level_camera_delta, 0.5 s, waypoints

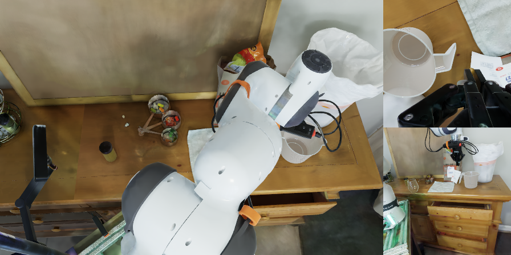R 267 900 481, -3 99 11, -95 -6 31, 7. Camera 1871, 0 89 45, 100 0 0

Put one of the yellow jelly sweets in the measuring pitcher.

R610518464504549499493
